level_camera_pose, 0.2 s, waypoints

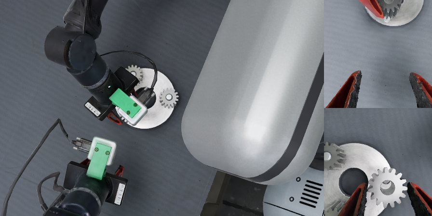R -72 893 146, 34 89 -31, -67 0 -74, 42. L -110 850 31, 14 88 45, 96 0 -30, 51. Camera 960, 0 99 17, 100 0 0
R482723286534589469433500426042 L473712258514588545596500470051

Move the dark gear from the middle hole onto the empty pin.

R482725286534589469432500426030 L473712258514588545596500471051
